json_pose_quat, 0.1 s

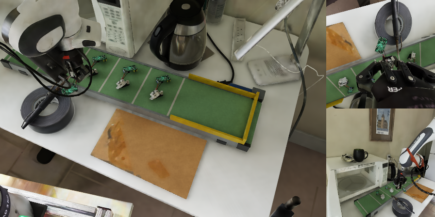R 422 -31 122, 4 12 -99, 45 88 13, 33. Camera -52 -413 818, 51 12 -85, 23 -97 0
{"arm": {"position": [0.422, -0.031, 0.122], "rotation": [0.007, 0.233, 0.970, 0.066], "gripper": 0.033}}

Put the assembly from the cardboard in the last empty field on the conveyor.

{"arm": {"position": [0.444, -0.002, 0.115], "rotation": [0.004, 0.246, 0.968, 0.054], "gripper": 0.000}}
